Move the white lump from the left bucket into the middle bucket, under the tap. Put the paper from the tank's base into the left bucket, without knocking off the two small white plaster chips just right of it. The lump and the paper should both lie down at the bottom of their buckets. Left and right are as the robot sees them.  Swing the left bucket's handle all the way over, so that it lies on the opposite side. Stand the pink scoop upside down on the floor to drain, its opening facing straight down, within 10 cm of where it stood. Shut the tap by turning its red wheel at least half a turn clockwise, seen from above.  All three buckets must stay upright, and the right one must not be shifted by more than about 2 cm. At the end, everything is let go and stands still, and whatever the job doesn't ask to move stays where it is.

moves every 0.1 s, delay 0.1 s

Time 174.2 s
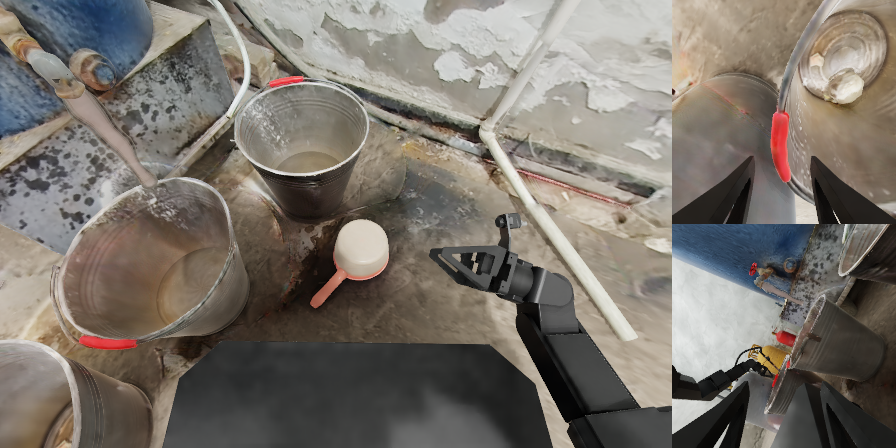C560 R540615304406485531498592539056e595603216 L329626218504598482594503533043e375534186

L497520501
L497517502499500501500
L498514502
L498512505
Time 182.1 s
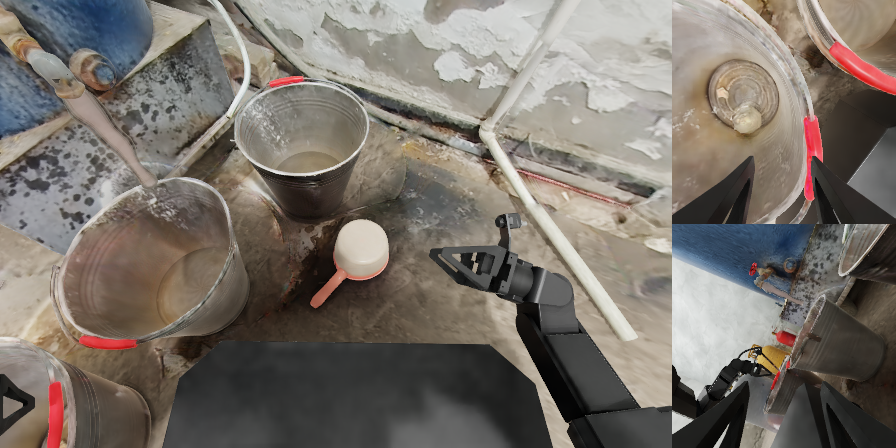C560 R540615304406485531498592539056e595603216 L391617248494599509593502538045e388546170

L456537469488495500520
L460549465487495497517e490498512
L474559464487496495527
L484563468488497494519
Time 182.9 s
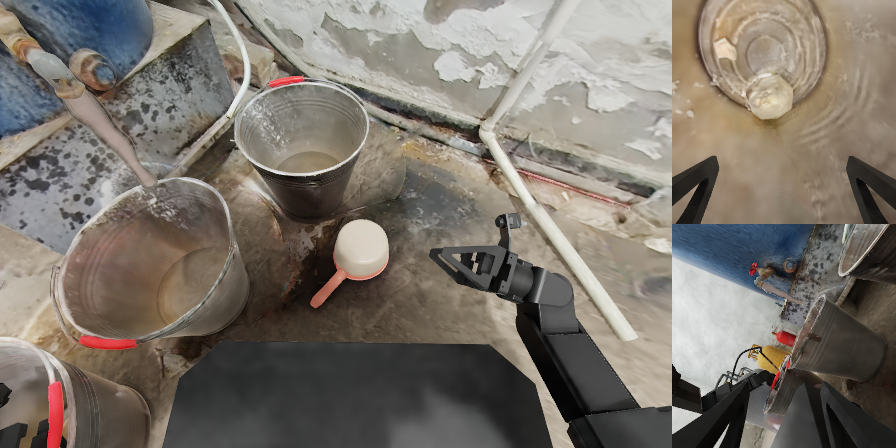C560 R540615304406485531498592539056e595603216 L375658227506598481592502540099e384555182

L481542485493497499500
L486534489495498500500
L494523493
L498516495
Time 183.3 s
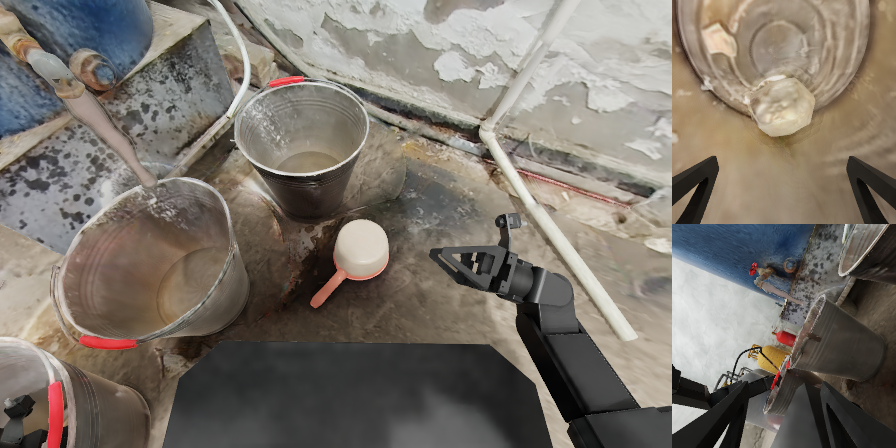C560 R540615304406485531498592539056e595603216 L369674222510596473591502541099e384565191

L500507498
L500503502
L499500505
L499500505
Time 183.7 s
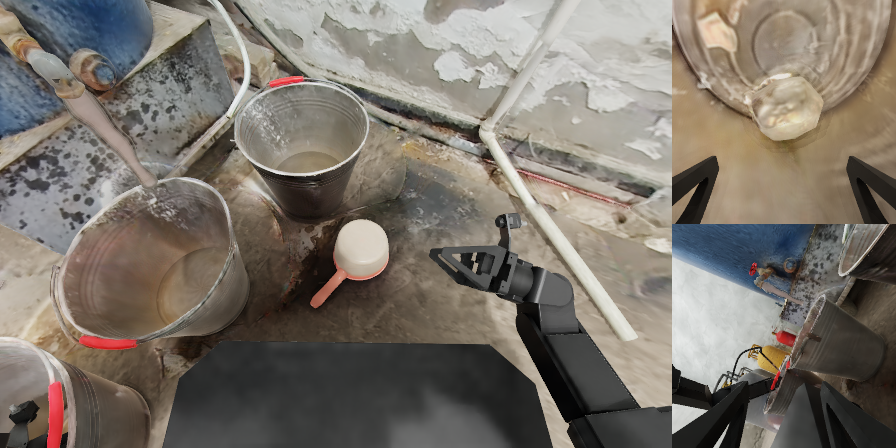C560 R540615304406485531498592539056e595603216 L369677220510596472591503542099e385567192

L499500505
L499500505
L499500504
L499500503
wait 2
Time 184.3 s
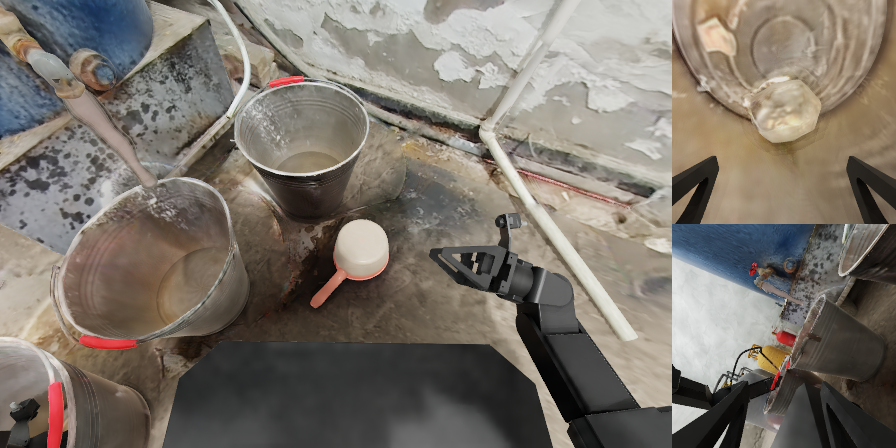C560 R540615304406485531498592539056e595603216 L369677221510596473591503542099e385568192

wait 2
L501505499
L502509499
L502518497
L505527494500501500500
L506529491
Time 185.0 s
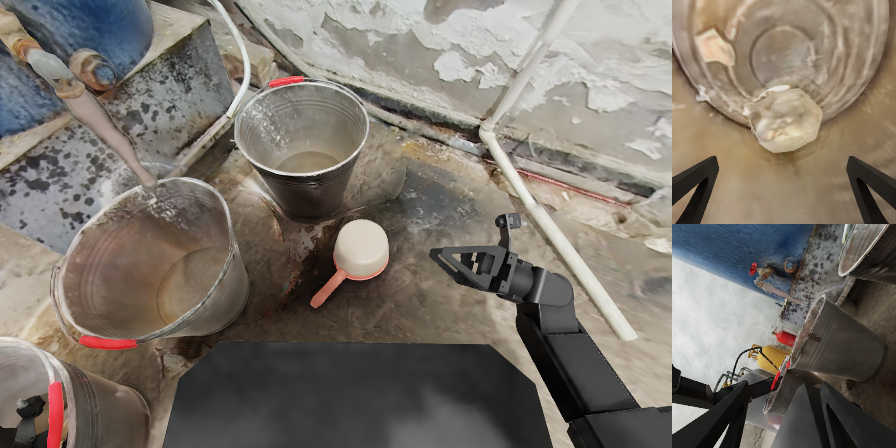C560 R540615304406485531498592539056e595603216 L369681221508596474592503540099e386570195

L505526489
L501520490
L501515491
L502513493
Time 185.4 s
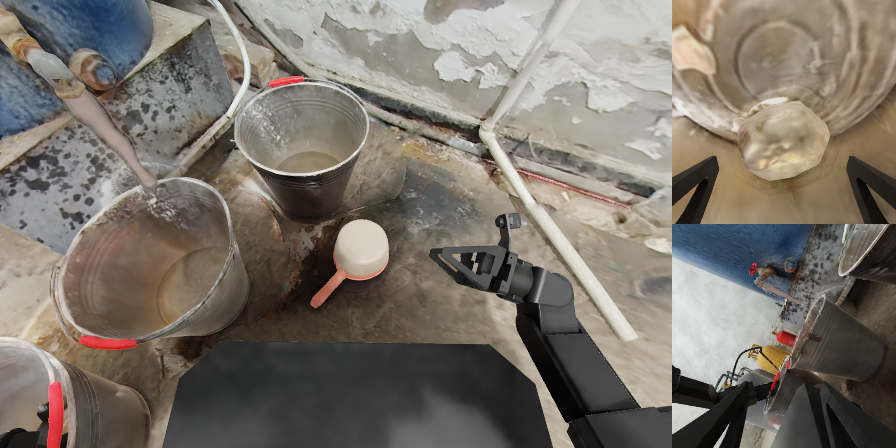C560 R540615304406485531498592539056e595603216 L370690219509596473592503540099e389577199

L503513493
L503513494
L503513493
L503513493
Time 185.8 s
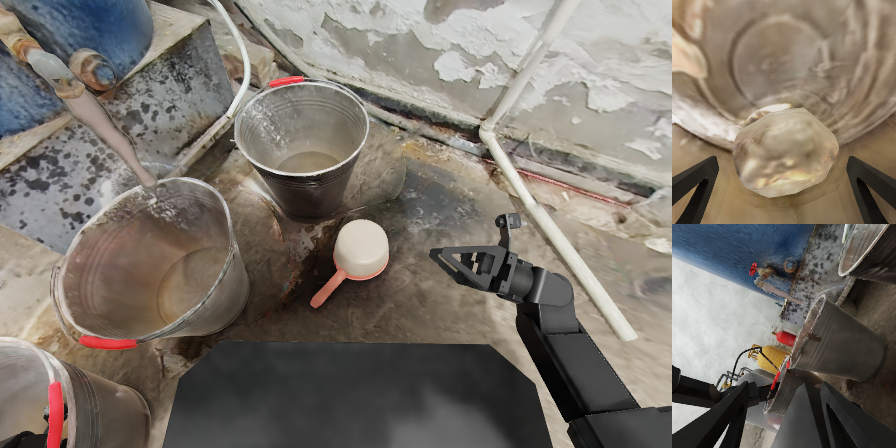C560 R540615304406485531498592539056e595603216 L370694218509596474592503540099e390579202

L503513493500500500500
L503513493
L503512492
L502510494
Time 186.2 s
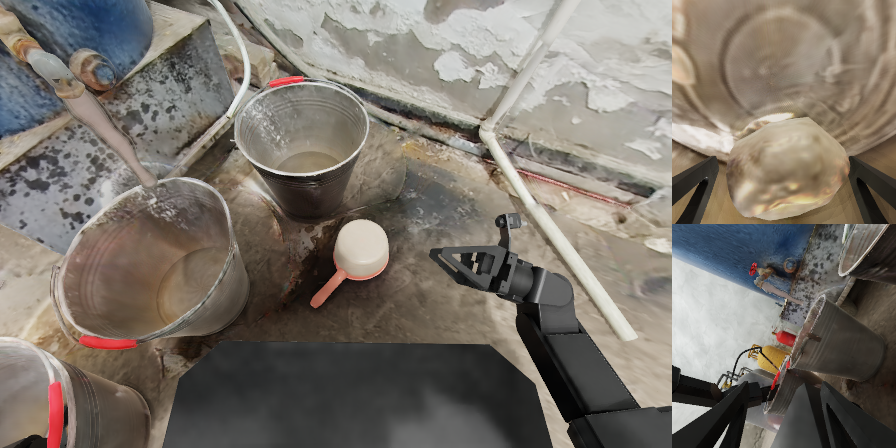C560 R540615304406485531498592539056e595603216 L370698217508596474592503539099e391582205

L502507495
L502504496
L503503496
L503502497
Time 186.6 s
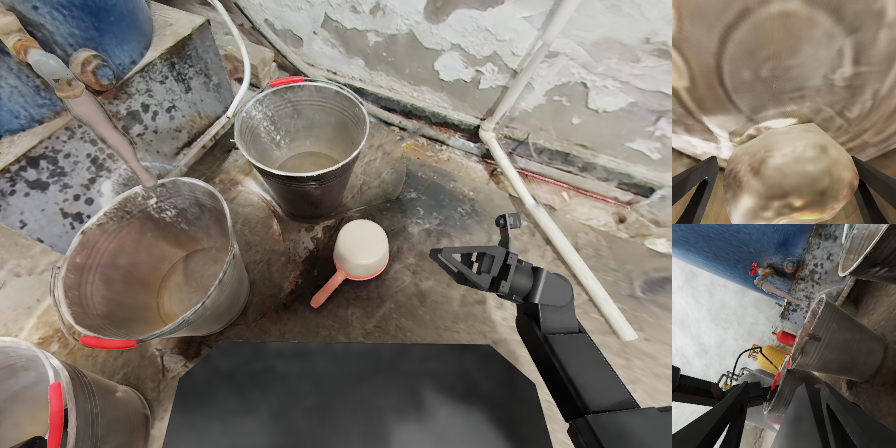C560 R540615304406485531498592539056e595603216 L370700216508596474592503540099e392584208

L503502497
L503502497499500499461
L503502497499500499461
L502502498500499500476
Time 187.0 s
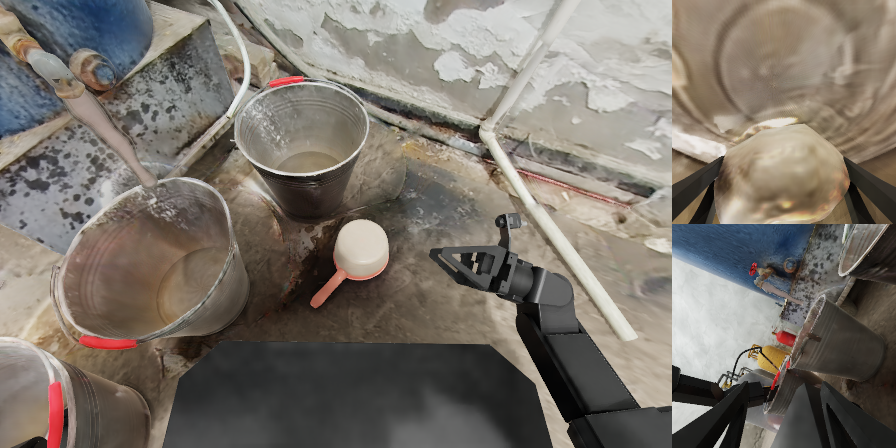C560 R540615304406485531498592539056e595603216 L370700216508596474592503540084e392584208

L502502499500500500478
L503501499500500499478
L502501499500500499478
L501501499
hold
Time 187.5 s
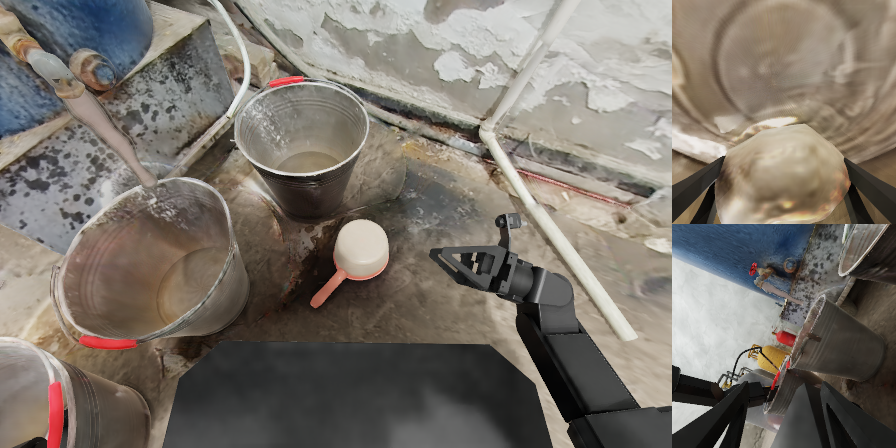C560 R540615304406485531498592539056e595603216 L370700216509596474592503540083e392584208

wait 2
L500497501
L498494503
L496483508502498501490
L493472511504497501490
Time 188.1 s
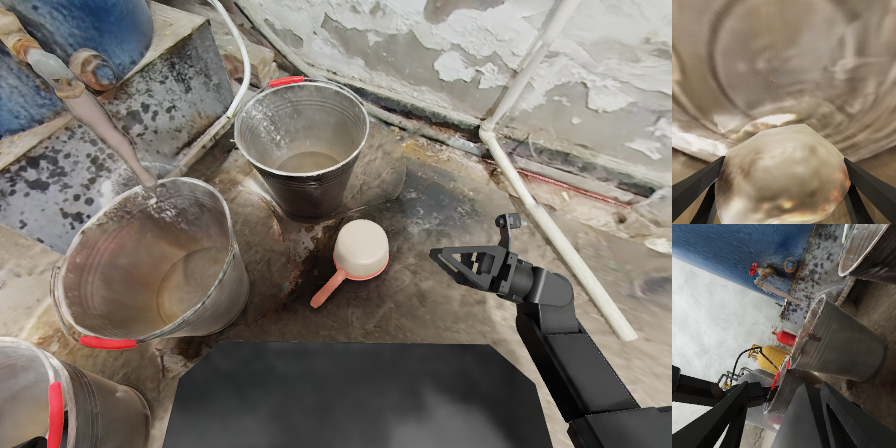C560 R540615304406485531498592539056e595603216 L371700215509596472591503541083e392583206

L495455518508495500490
L492441527511492500490
L497430536513493499490
L501425540513492498490
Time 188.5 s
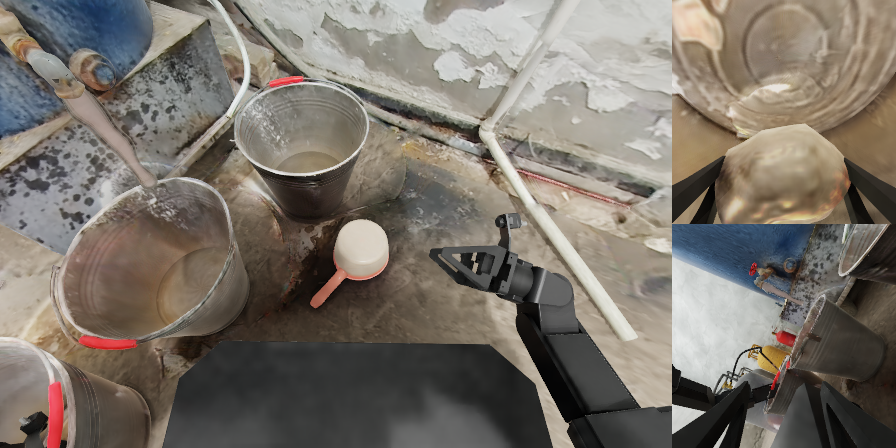C560 R540615304406485531498592539056e595603216 L371684218514597480584499554083e389573191

L501423544513494497490
L498422542511496498490
L494427541509498500490
L494432538508499501490
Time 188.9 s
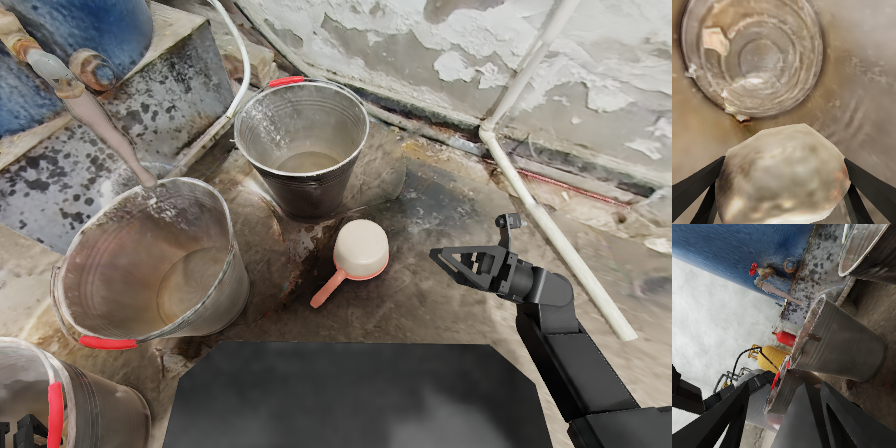C560 R540615304406485531498592539056e595603216 L372657230520598494575489566083e387559179

L495434539507499501490e494478493
L496433539507499501490e492478497
L501434549510499501490
L504435553510501501490
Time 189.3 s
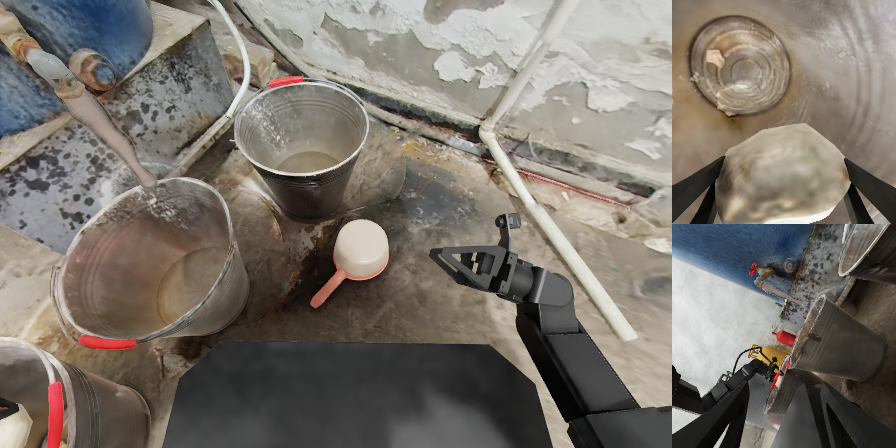C560 R540615304406485531498592539056e595603216 L369633242520598503568484571083e385551177

L513448556510502499490
L516460556510502499490e481490523
L522470557511502498490e481493527
L521476552508504499490
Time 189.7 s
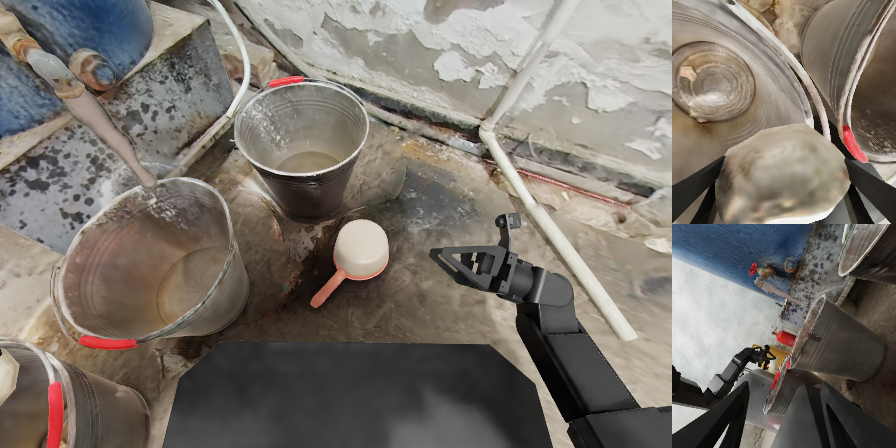C560 R540615304406485531498592539056e595603216 L373617260522596515564474573083e381549182

L530483553508503496490
L531486555507502496490
L538494561506502496490
L541501566506500497490
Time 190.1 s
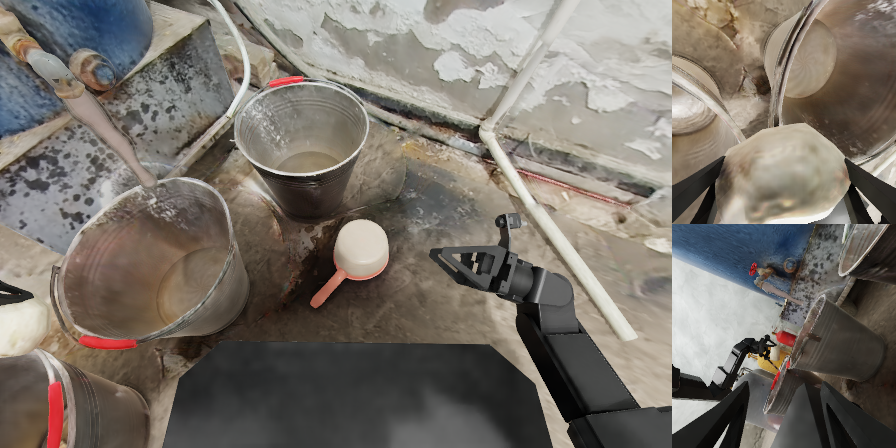C560 R540615304406485531498592539056e595603216 L383614283526593524559465573083e376554198

L545519557502499497490
L543534546499498498490
L541551533495497498490
L536562525493495499490
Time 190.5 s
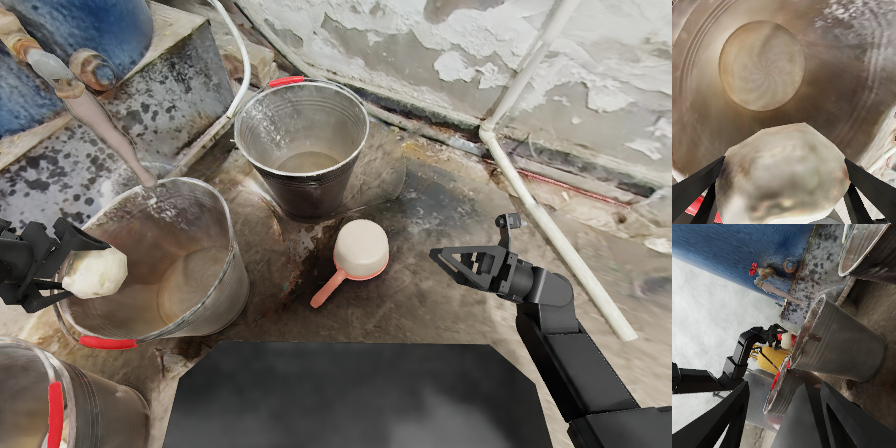C560 R540615304406485531498592539056e595603216 L401626302528593526554463575083e379568218

L530565520491495501490
L526566519489495502490
L518568517487493505490
L512571516485492508490
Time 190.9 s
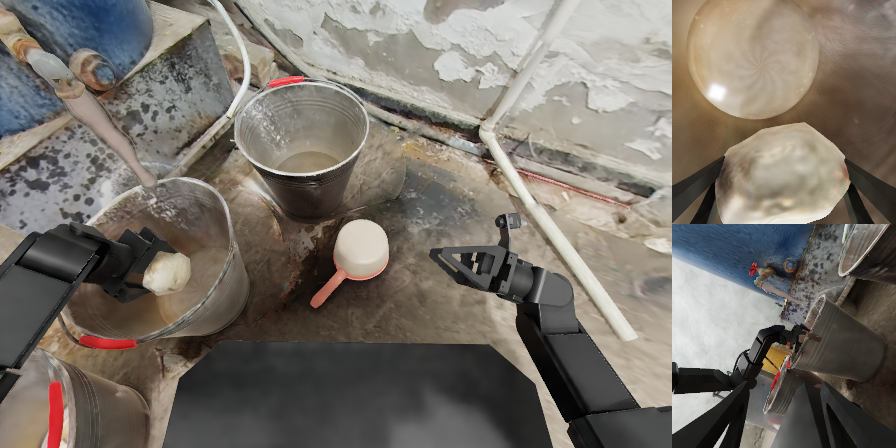C560 R540615304406485531498592539056e595603216 L412653310522596515549476584083e391584235

L506569509483493508490
L500566505483493509490
L494559498486494508490e536514539
L496554492489495505490
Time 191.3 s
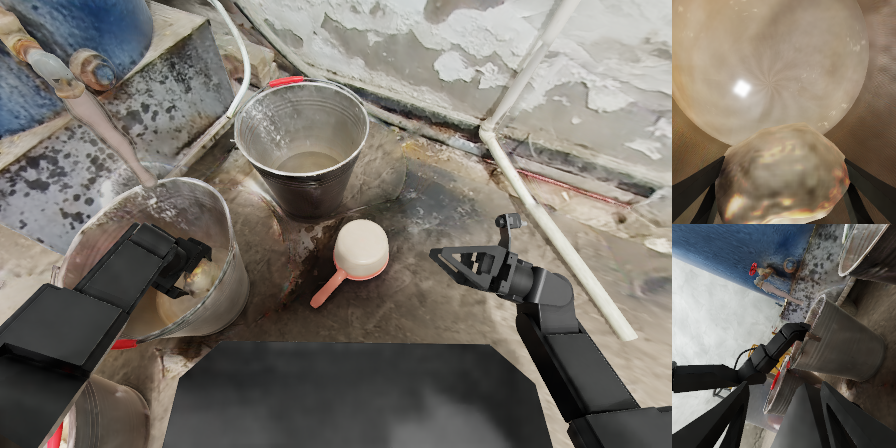C560 R540615304406485531498592539056e595603216 L415679315509600497545498589083e406592253

L497543489493496502490
L493532491496497501490
L490520496499497502490
L490514497499497501490
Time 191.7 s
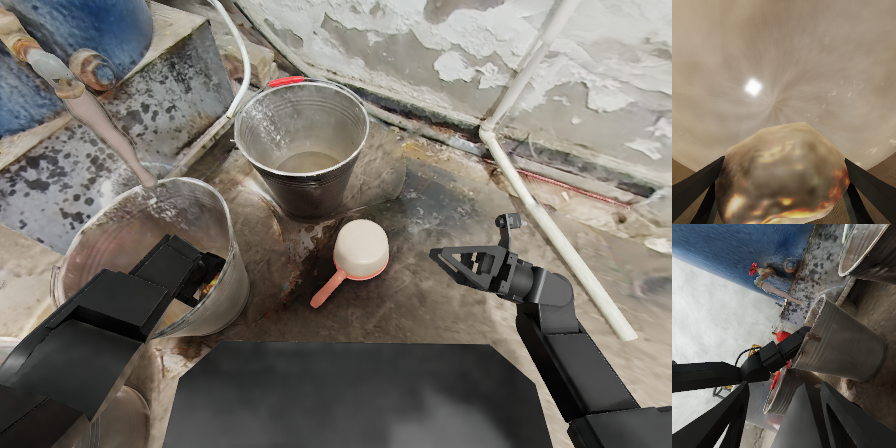C560 R540615304406485531498592539056e595603216 L416693312507599492543504590083e415595262

L497510499
L497507501
L496503503
L495501502
